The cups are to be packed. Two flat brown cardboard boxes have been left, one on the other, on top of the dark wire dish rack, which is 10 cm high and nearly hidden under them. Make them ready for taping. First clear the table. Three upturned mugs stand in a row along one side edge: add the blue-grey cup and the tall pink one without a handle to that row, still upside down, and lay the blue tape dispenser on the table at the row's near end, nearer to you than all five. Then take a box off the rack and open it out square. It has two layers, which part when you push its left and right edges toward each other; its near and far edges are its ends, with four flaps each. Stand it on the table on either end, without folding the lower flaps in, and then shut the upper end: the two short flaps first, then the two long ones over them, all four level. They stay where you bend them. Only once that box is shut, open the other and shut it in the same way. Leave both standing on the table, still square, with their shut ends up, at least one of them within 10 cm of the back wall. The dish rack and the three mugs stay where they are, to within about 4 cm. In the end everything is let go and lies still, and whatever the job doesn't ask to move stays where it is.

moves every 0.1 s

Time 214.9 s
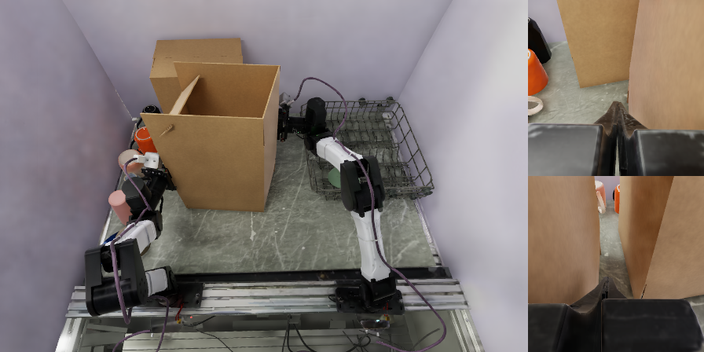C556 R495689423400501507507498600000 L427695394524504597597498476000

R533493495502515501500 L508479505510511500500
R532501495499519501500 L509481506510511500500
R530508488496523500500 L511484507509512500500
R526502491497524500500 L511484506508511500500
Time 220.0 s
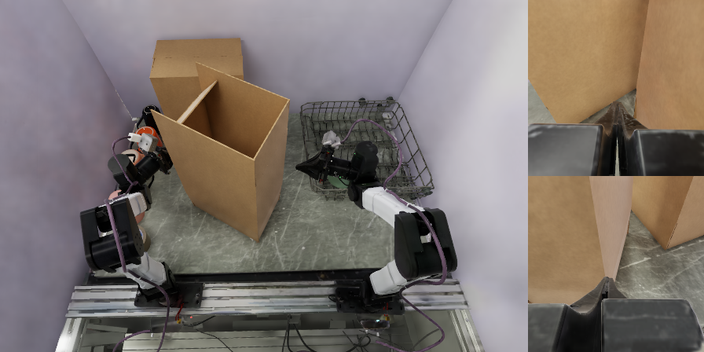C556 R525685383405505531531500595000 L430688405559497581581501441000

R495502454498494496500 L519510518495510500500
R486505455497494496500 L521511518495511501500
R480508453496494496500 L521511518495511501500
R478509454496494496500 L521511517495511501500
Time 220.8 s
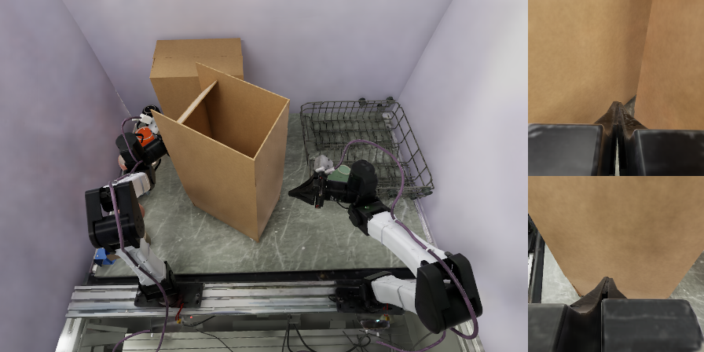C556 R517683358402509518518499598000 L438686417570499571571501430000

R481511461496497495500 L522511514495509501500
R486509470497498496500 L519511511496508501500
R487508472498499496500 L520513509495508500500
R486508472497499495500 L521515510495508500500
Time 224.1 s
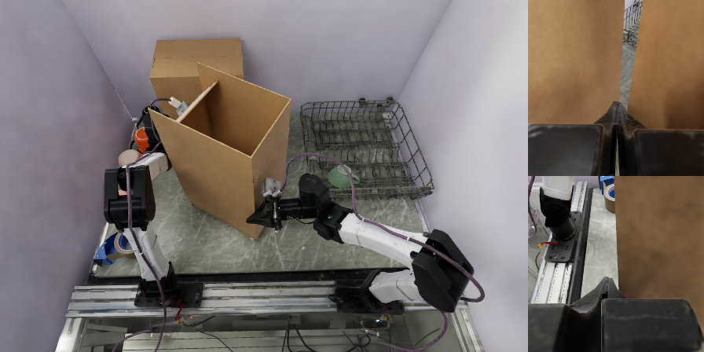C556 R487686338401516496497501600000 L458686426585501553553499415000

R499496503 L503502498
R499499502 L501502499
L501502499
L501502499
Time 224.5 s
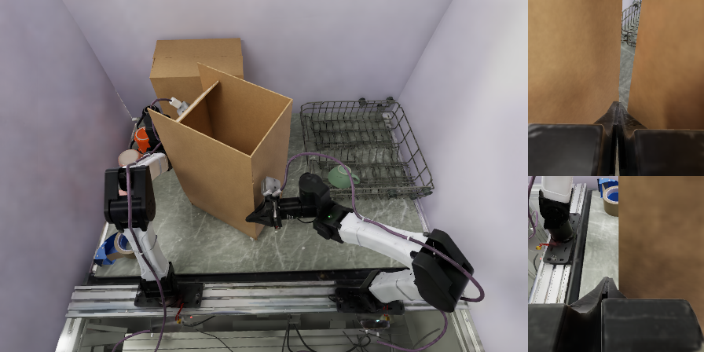C556 R487685339401515497496500600000 L459686426585501553553500415000

L500502499
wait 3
R513499494498499499500 L489498501497499500514
R526498489497498498500 L478496503495497500505
R536492490497501498500 L470484503493497500509
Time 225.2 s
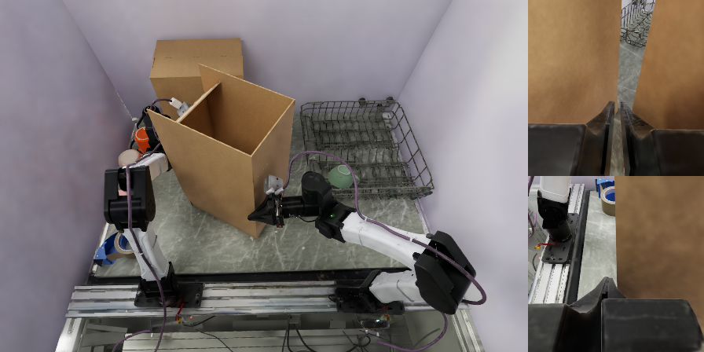C556 R490682340401514499498499600000 L458687425585502553553497415006

R541489489497502498500 L465470503493498499500
R532500487495501496500 L470466504496499499506
R525502496493505495500 L472456502497500499513
R520500505491510495500 L474453499496501499512
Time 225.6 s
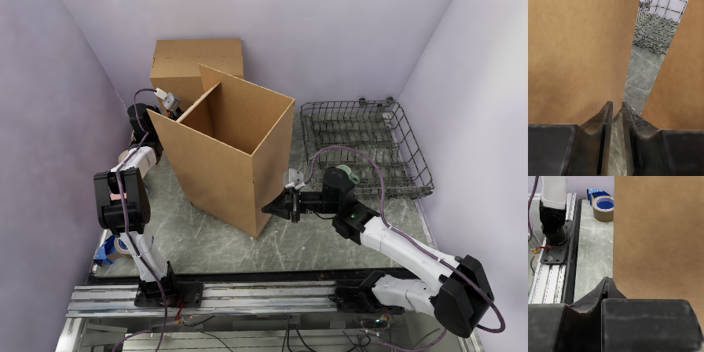C556 R499675341401512505504496600000 L449678426584503554555494416017

R520488513492515497500 L473448498494501499521
R521472519495518499500 L472442497494501499513
R521463520497519501500 L473441493494500499522
R521465520496519501500 L478443490493500498514
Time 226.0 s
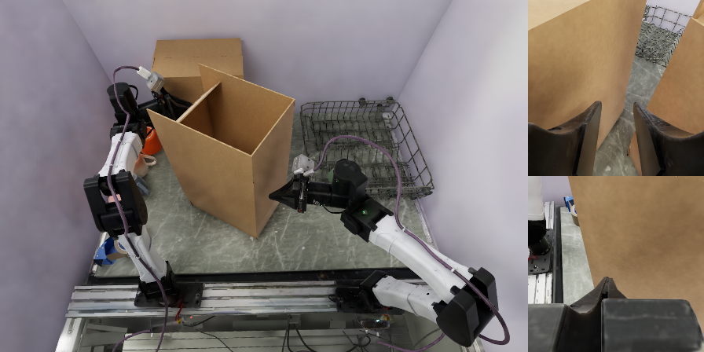C556 R504664348403510521520495598000 L442661426584504554554492416041

R521471520494519501500 L486446487491499498524
R522474521493519500500 L491446485491499499515
R522473521493520501500 L498447482491498500526
R523472521494520501500 L504450480491498500517
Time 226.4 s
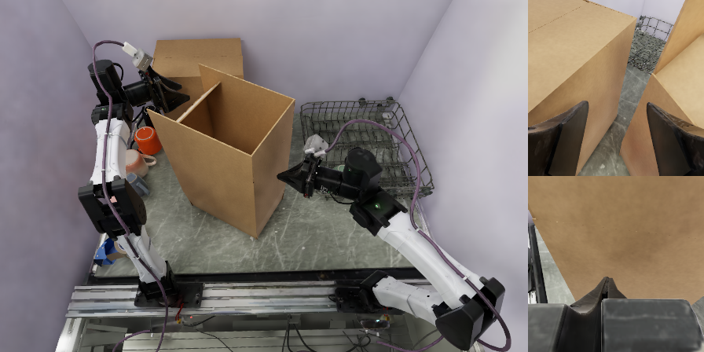C556 R509652356408507538538495592000 L441642423584505554554491416069

R522470521495520502500 L511456480491497501528
R522469522496519503500 L516458482492496502517
R502482521496513502500 L520478486491497502512
R482498521494506500500 L519501491490497502500
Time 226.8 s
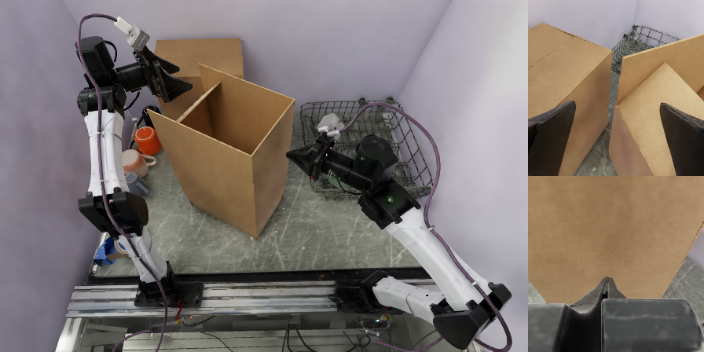C556 R513639363415502553553494585000 L448625415585506553553493416091

R476511515493502499500 L509524501487496501500
R481514507493500499500 L505534503485495501500
R492505498496500501500 L506531498486495501500
R498496494 L508531494487495502500
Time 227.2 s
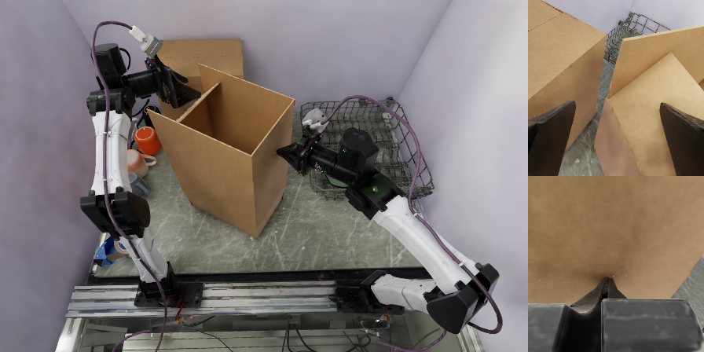C556 R508644367416508554554497584000 L452634415583514553555481419091

R498496493 L509530491487496502500
R499485491497499500500 L506528493489496503500
R500473490495499499500 L503530496490497503500
R501460491496499499500 L500526500492498503500
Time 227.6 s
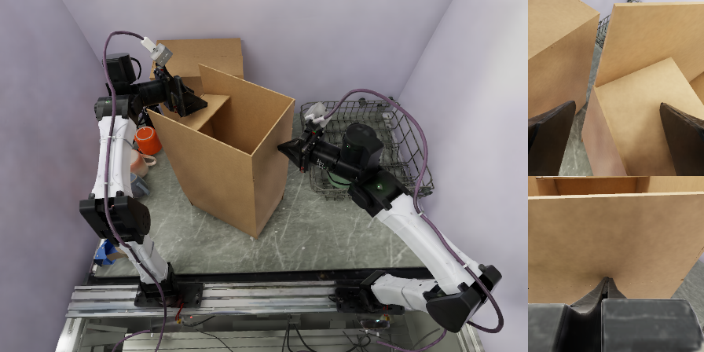C556 R508635367416505555555497584000 L455640412582520553557475421091

R501463493496499499500 L498521501494498503500
R500484495493499497500 L496514503496498502500
R494501500492499496500 L499511499497498502480
R490509505492500495500 L503508494497498501480
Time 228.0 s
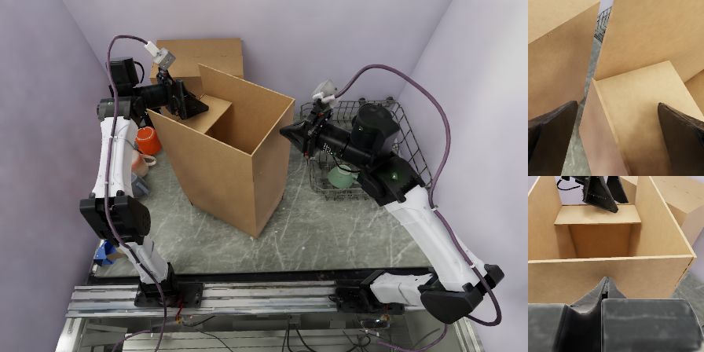C556 R509623366416503555555496584000 L455643411582522552557473422080

R478516511491500493500 L502506495498498501485
R469519515491500491500 L500502498
R465526516491499490500 L498500502
R467532515491499490500 L497502504
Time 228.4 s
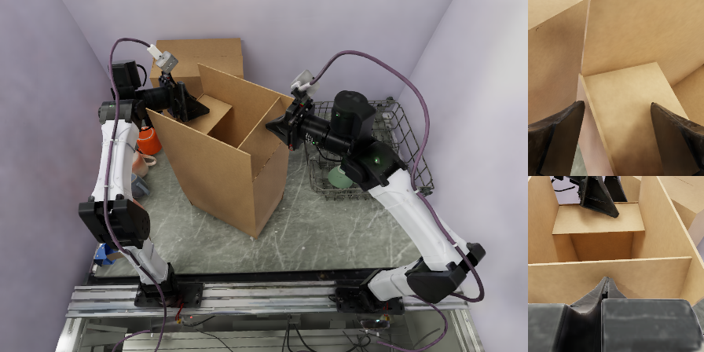C556 R499625371417510554554498584000 L456644409582523552557473422072

R479530509493500492500 L497502504
R485529504494500492500 L497502504
R489527501495499493500 L497501504
R489527501495499493500 L498500503
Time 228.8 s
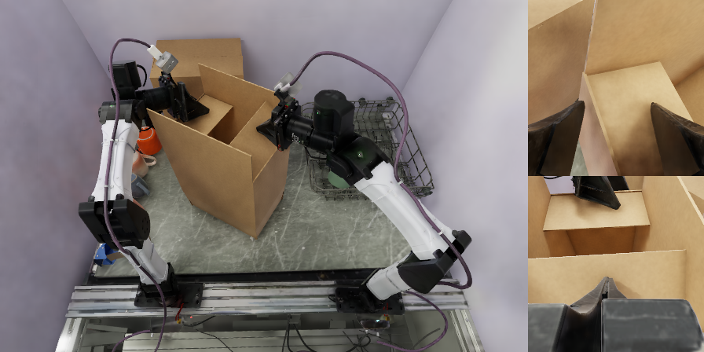C556 R495630374418516554555499584000 L456644409581524553558473423072

R489527501495498493500 L498500503
R491527500495498493500 L498500502
R494525498495498494500 L498500502
R495523497495499494500 L499500502
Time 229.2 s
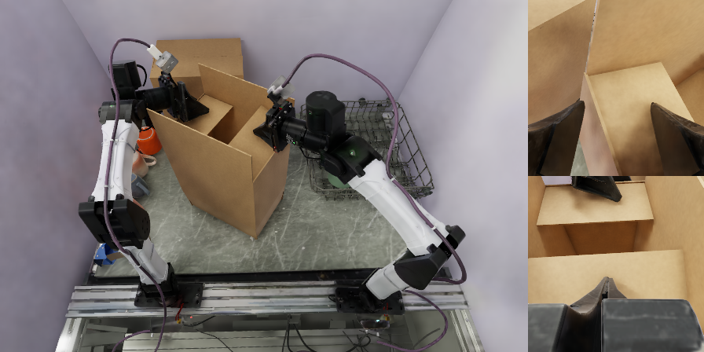C556 R493634375418520554554499584000 L456644409581524553558474423072

R495524496495499494500
R495526496495499494500
R496528496495498494500
R496530496495498493500
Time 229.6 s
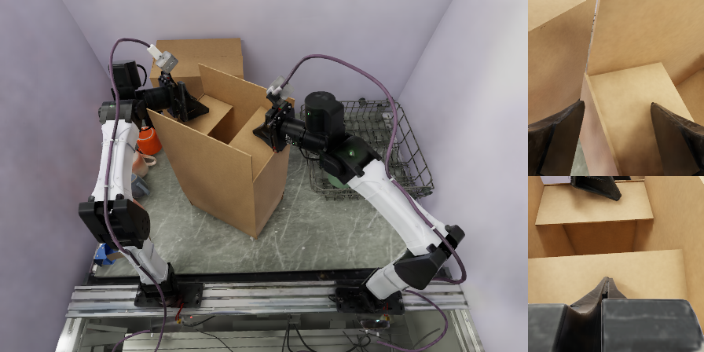C556 R493634376418520554555498583000 L456644410581524553558474423072

R496530496494498493500
R496529496495498494500
R496528496494498494500
R496528496494498494500
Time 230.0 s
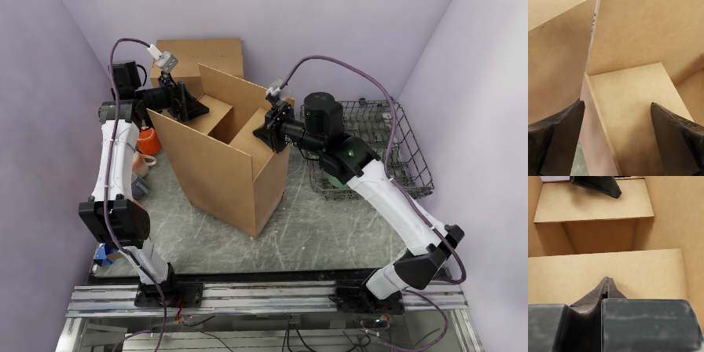C556 R493635376418521554555498584000 L456644410581524553558473423072

R496526496495498494500
R496526496495498494500
R497525496495498495500
R498520497496499496500
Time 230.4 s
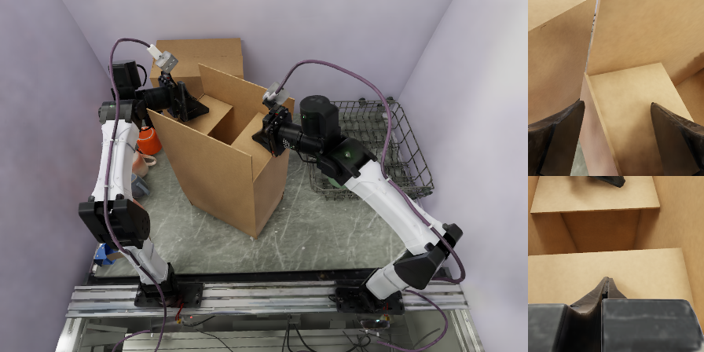C556 R492640375419525553554499584000 L456644410581524553558473423072

R499511498497499498500
R500503499
hold
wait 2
R499488499501500503500 L501479499503499495500
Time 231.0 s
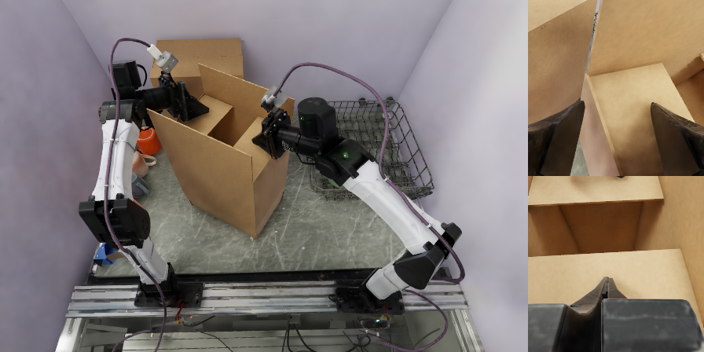C556 R492642375419527552554499584000 L456644410581524553558473423072

R499476499503500506500 L502458499505498489500
R500465498505500508500 L491445503507498488500
R500455498507499510500 L480439505509500489500
R505449494507499511500 L466455504508500493491
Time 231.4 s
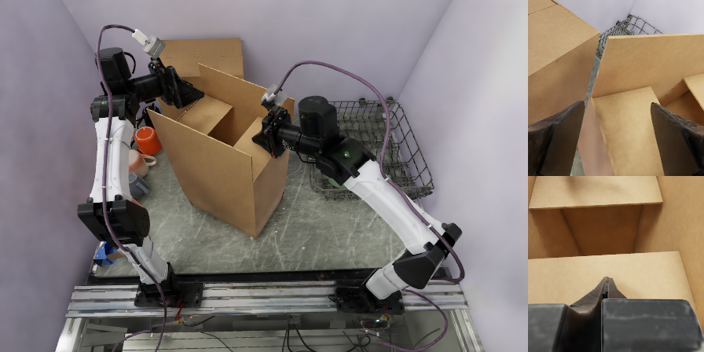C556 R492639375418525552554499584000 L452630412581512558559475423071

R510448490507498512500 L459482504504500496491
R515452487506498511500 L459507503499501498494
R523456485506497510514 L460515496498500499490
R530454483506496510506 L462513487499498501490
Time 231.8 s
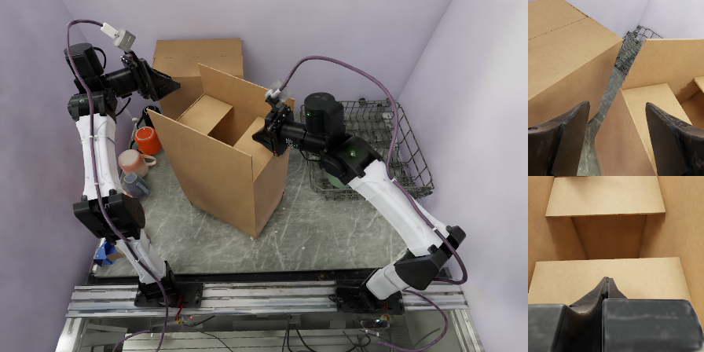C556 R493635372416522550551500586005 L437628414578508562562475425058

R535455482507496510505 L463511478501497503492
R535461482506495509500 L469511466501497503489
R533470483505494507505 L475507455502496504490
R532479486504493506505 L481502448503496504492
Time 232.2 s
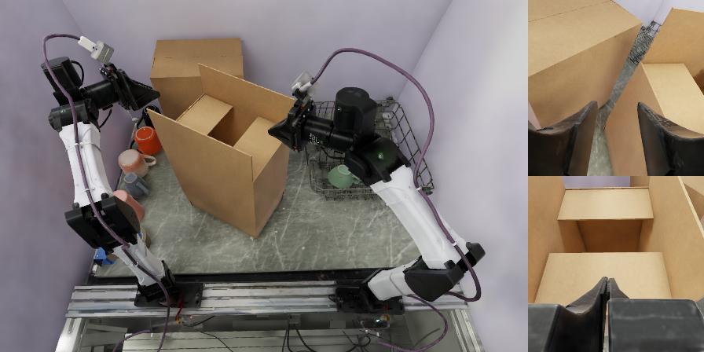C556 R504627369413515548548501588004 L424632409573510568568475431045

R531485491503493505506 L486499445505496505489
R530486493503493504500 L489502445504496504490
R530484494504493504500 L490508446503496503493
R528482497506493504505 L496511446502496503489
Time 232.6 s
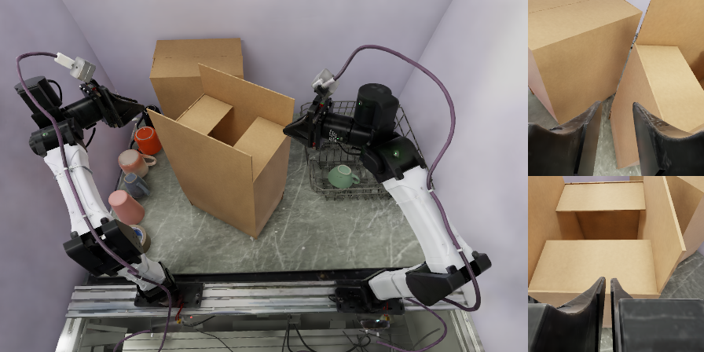C556 R513627371412515544545504589009 L418631394566510574575482436034

R528482501507493504505 L501512446502496502489
R526483504507493504500 L506512447501496502492
R523483509507493504505 L517511449501498502489
R520484516507494504500 L526511453501499502490
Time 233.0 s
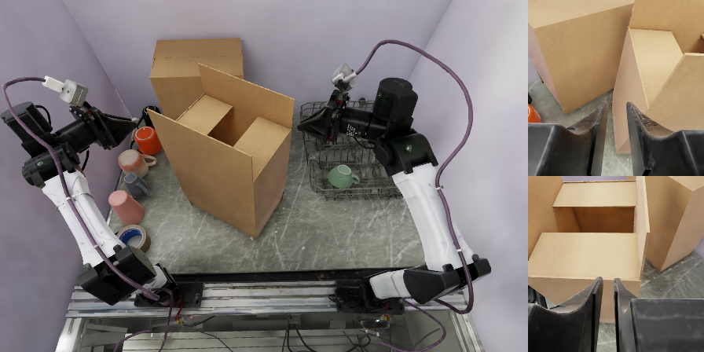C556 R521626374410513541542505591015 L419632379560510580580488441019

R517485520508494504500 L531514458500501501493
R515481524509494504500 L536516462499502501492
R513476523511494505500 L538516467499503501493
R511472522513494505500 L538518472498504501495
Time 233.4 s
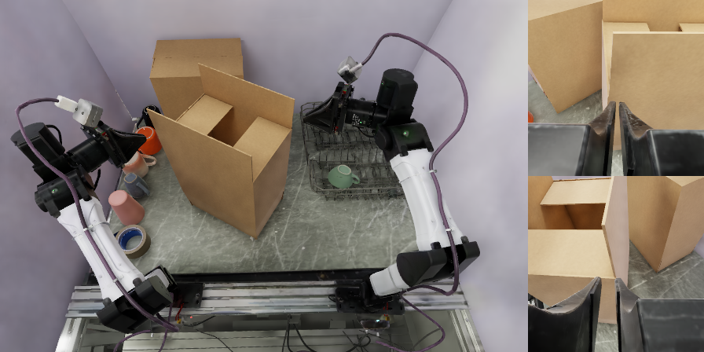C556 R525629383408511538539508592017 L429633368561508579579494440007

R508474523512495505508 L539519475497504501494
R505476525512495504508 L538518478497503501494
R503476525511496504506 L537519480496503500500
R498478525510496504500 L536519481496502500500
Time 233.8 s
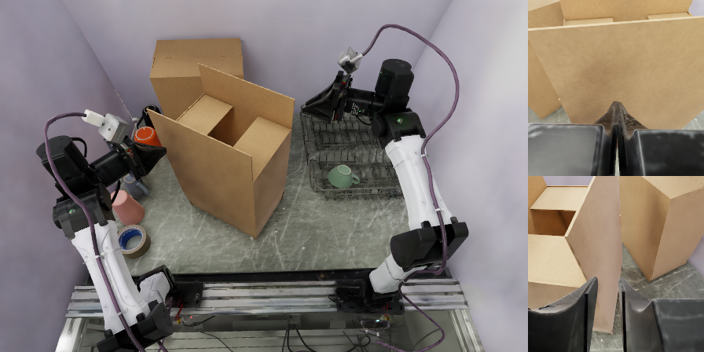C556 R525629392406508534534505594024 L443635360566509574575498434000

R493479524509496504500 L535518482497502500500
R491479521509496504500 L532517485497501500500
R486480518508496504500 L532517486498502500500
R480481513508495504500 L531515487499502501500
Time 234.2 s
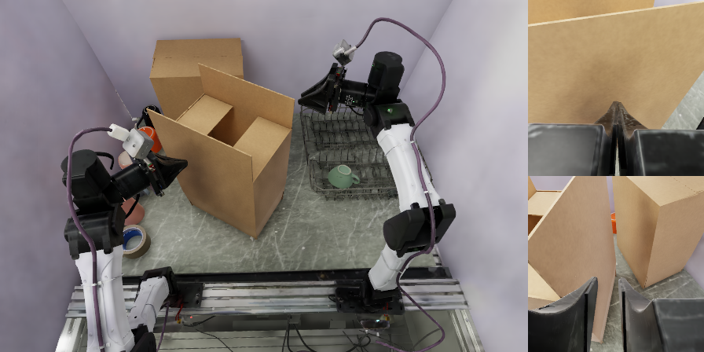C556 R522630401405506532532505595024 L456636351573509568568500427000

R476479510508495505500 L530516489500502501500
R474480507508495505500 L531515490500503500500
R475480506508496504500 L531514490501504500500
R475480506507497504500 L532512489502505499500
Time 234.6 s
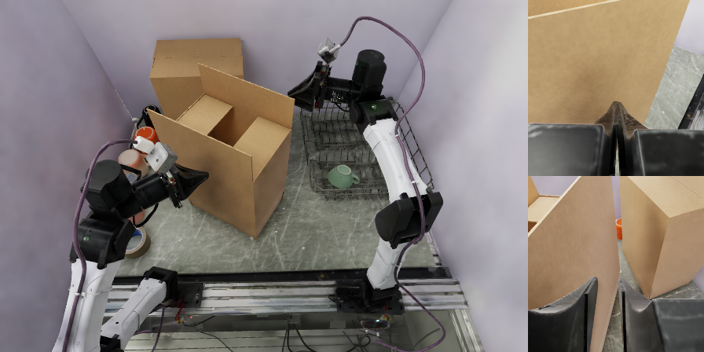C556 R513631404403503526526505597024 L469639345581508558558502419000

R483479504507498504500 L520510496
R487478493504500503500 L518511513500500500500
R491477485501502503500 L518511528498500501500
R491478479497502502511 L516512527497500501500
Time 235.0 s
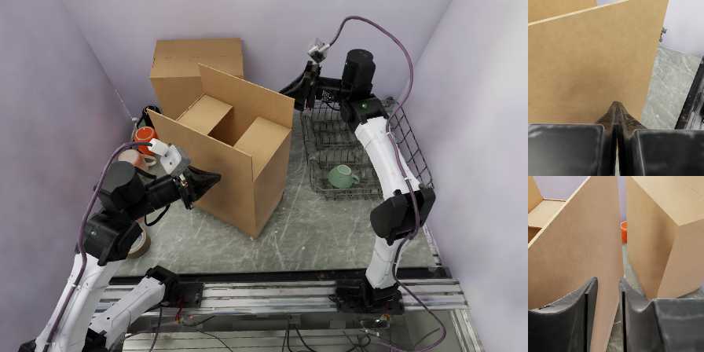C556 R508632404403503523523507597026 L475640346584508554554502416000

R490480473493502501511 L512513520497500501500
R491484470489503500523 L505507506
R492487469488503499516 L500501498
R493494471487504499527 L500501497
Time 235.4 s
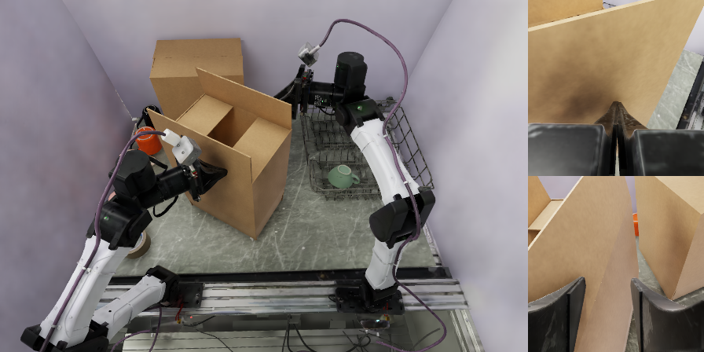C556 R504634399403508524525518595051 L477642350584510554554501416000

R492500471486503499517 L501504500
R493510473485502499527 L500493499498499501500
R493516476485501498517 L498480498495499502500
R497517481488501498518 L497463496496499502500
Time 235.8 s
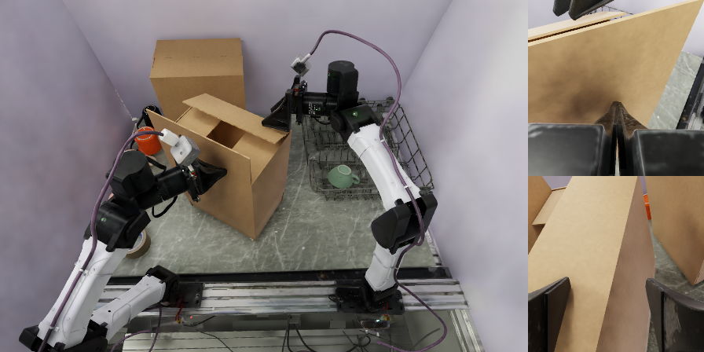C556 R501641394404516524528532591081 L477638349584509554554501416000

R500514486492501498508 L496454496498500501500
R502506489496501499505 L496468495497500502500
R503497490 L499482500497500503500
R502499491500501499500 L502490506496499503500
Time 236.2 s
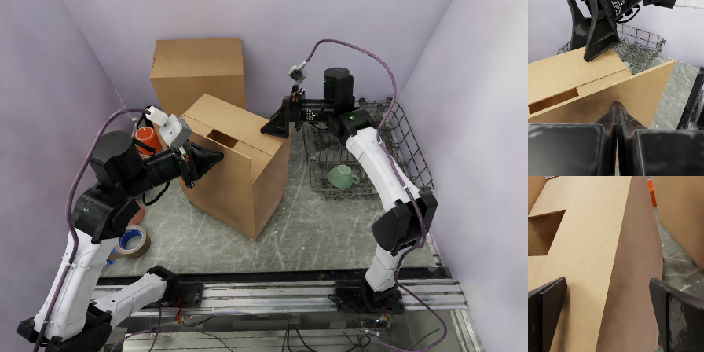C556 R501645393405519523529537588087 L477625350584507554554502416000

R500497489501500499482 L510499519495499506500
R498495486501500499482 L516505529495499508500
R499496487500500499487 L512507524496499507500
R501498491 L512516525496499509500
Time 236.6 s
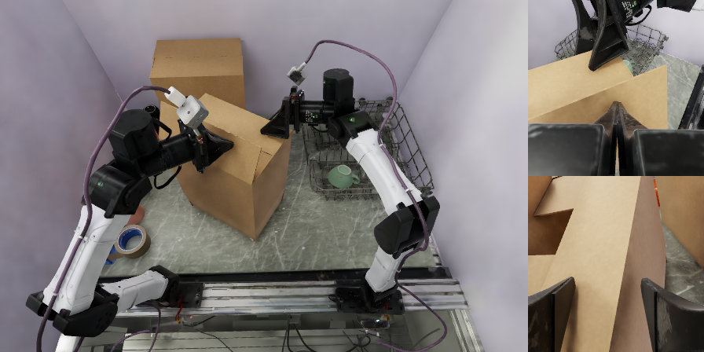C556 R500644390404519523528537589070 L482625357583513554554499416000

R502499494 L510521523496499509500
R502499494 L506511513499500507500
R502499494 L505515512499501507500
R502499494 L504518510499501507500
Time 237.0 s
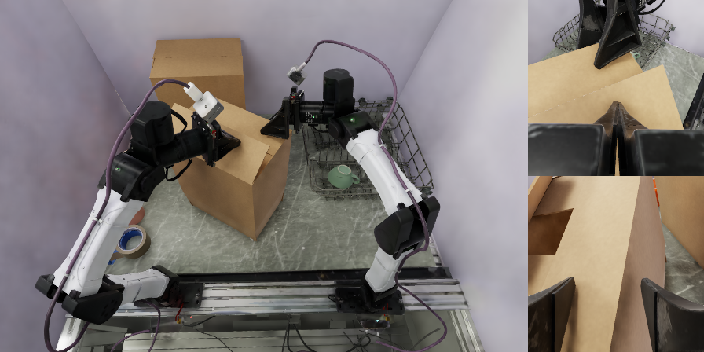C556 R500644390405519523529537588070 L486631364582521553555498416000

R502499494 L503519508499501507500
R501499496 L503518507499501507500
R500499497 L503521506498501507500
L502522504498500507500
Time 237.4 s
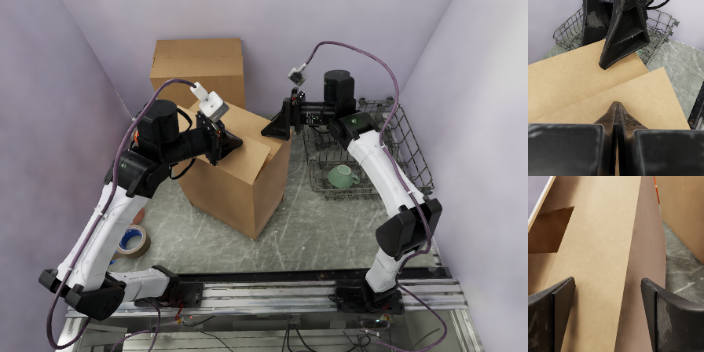C556 R501644389405520524530537588070 L487633366582523553555499416000

L501523503498500506500
L500522502498501506500
L500519502498501505500
L499515501499501505500
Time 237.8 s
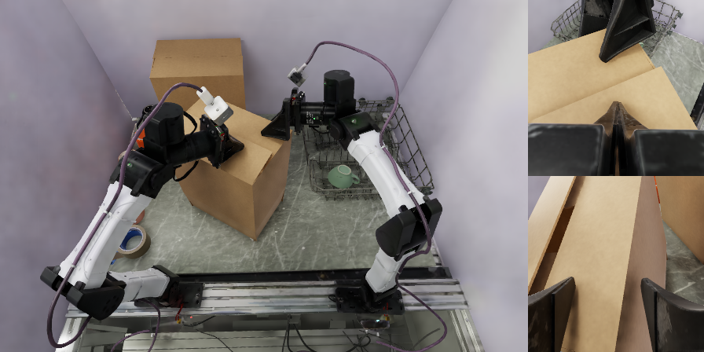C556 R501644389405520524530537588070 L487638367581527553555499416000

L499516501499501505500
L499515500499501505500
L499513500499501504500
L499510500500501504500
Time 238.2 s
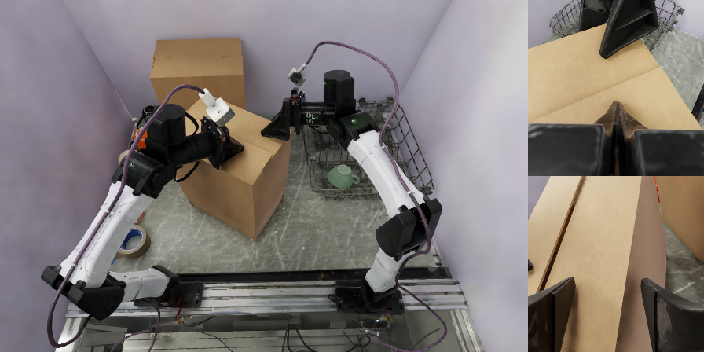C556 R500644389405520523530537588070 L487640367580528552555499416000

L499509500500501503500
L499508499500501503500
L499507499500501503500
L499506499
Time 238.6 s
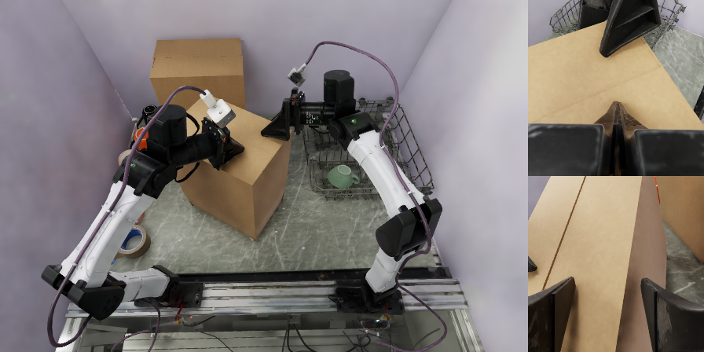C556 R500644389405520523530537588070 L487641367580529552555500416000

L499504499
L499504498
L499504498
L500504498
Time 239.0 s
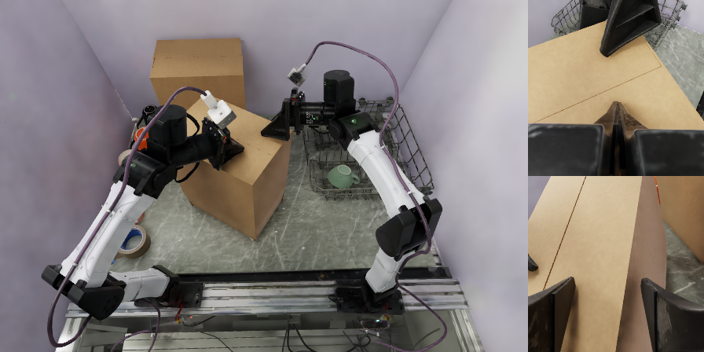C556 R500644389405520523530537588070 L487641367580529552554501416000

L500503498
L500503499
L500502499
L500502498
L500502499
L500502499
L500502499
L499502499
L499502499
L499502499
L499502499
R500481501502502505500 L500484498501500496500
R500463502503504510500 L501465497503501491500
R506451497504505512500 L493451487504500488514
R513441493507505513500 L486437478507500486506
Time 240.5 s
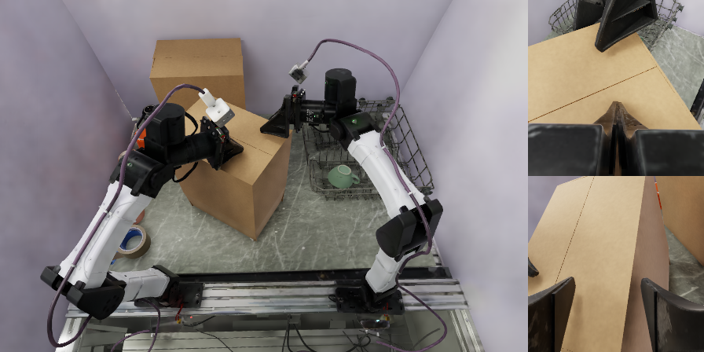C556 R500640388404516525529539587070 L487638365580529552554498416005

R525446486510506509500 L473444477509497487523
R534455483513507505500 L461455478510494489515
R537468485512507502500 L459466481510493491515
R538482486512508499509 L459477485508493493524
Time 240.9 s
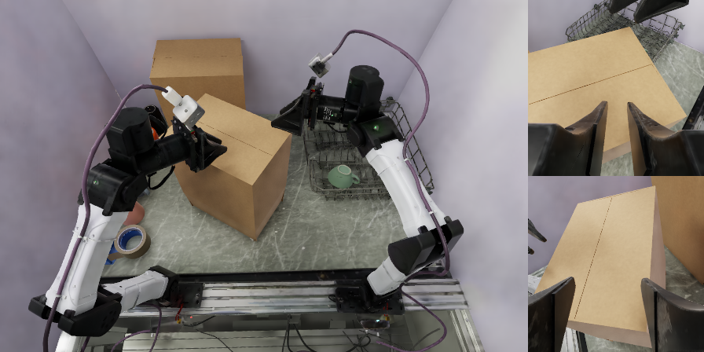C556 R508627382405508530531531590071 L475628359578520560561500421027

R537492487512508496509 L461488490506493495523
R534500490511508495507 L465494495504493496517
R535499489511509494507 L464494495505492497524
R535498490511509494507 L466492493506493497523
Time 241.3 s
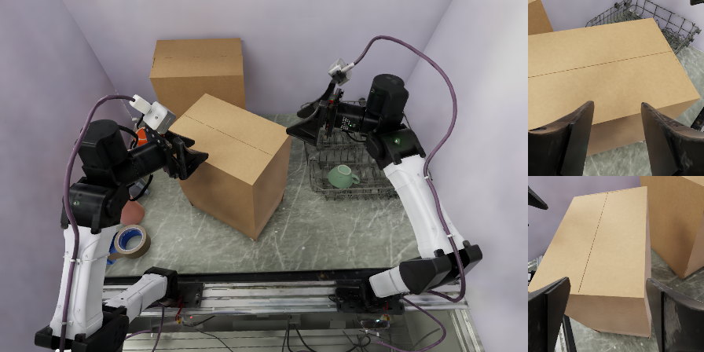C556 R518626376407507536537519591082 L462629357570518569571497429060

R534499491510509494505 L466490493507493497517
R526500496508508496500 L477490494507497498500
R522502498506507496506 L484490493507500499523
R519504500505506496506 L487491494507501500523
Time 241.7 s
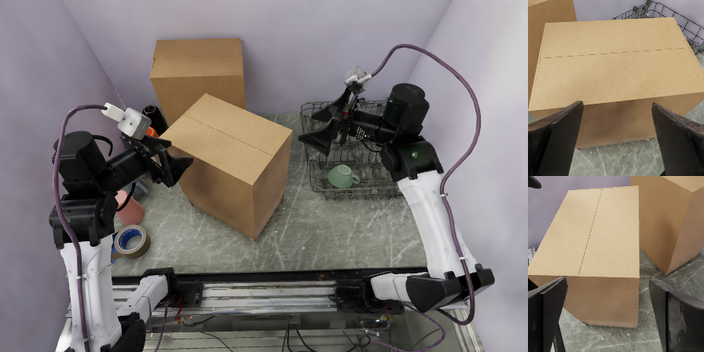C556 R524625371409507541542509590088 L452629355563515576577496437083

R520504502504506496505 L487492495507501501517
R519503501504506497500 L487493496507500501500
R517502500503505498500 L491493496507502501500
R514502501503505498500 L493492496507502502500
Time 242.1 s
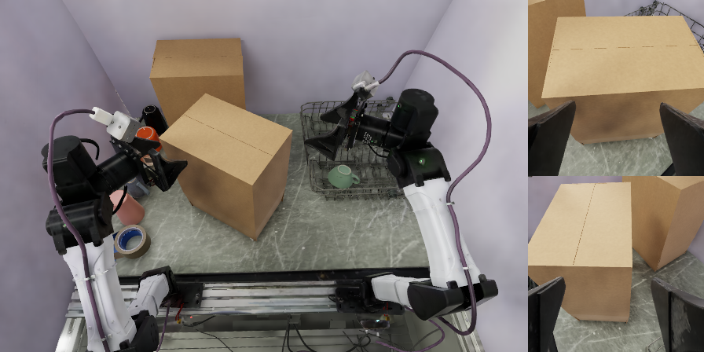C556 R529626370411507545545503589091 L447629355560515579580495440091

R513501502502504498500 L494491496507502502500
R512502502502504498500 L495491496507502502500
R513502502501504498500 L494490496508501502500
R511502502501504499500 L495490497508502502500
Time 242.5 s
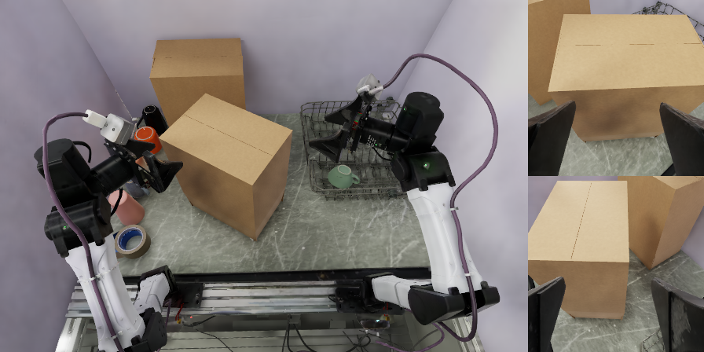C556 R531626369412508547547500588091 L445629354559514580581496441091

R509501503500503500500 L498490497507502503500
R507502504 L501491498507503503500
R506501506 L502492499506503503500
R505501507 L501491500507503502500
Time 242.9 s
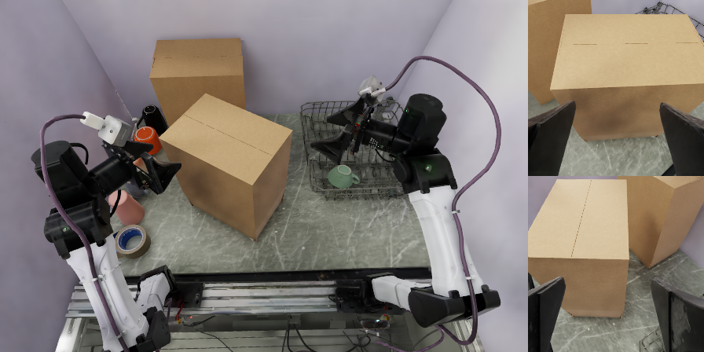C556 R532626368412508547547499588091 L444629353559514580581496441091

R505500506 L501490500506502502500
R504500506 L501491501506502502500
R503500505 L500492501506501503500
R501500504 L499493501505501502500
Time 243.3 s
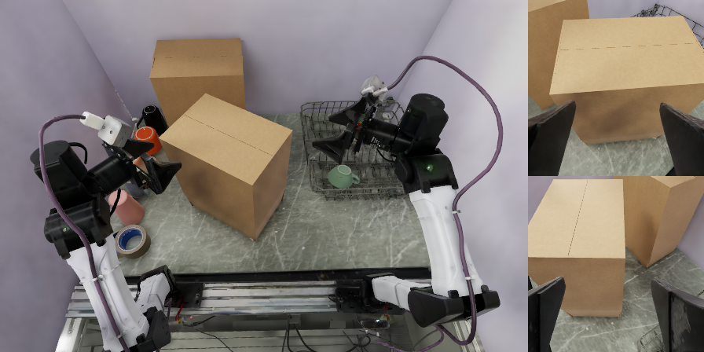C556 R533626369413508548548499587091 L445628353560512579579499439091

R500500503 L499495501503500501500
R500500503 L499497501
R500500502
hold
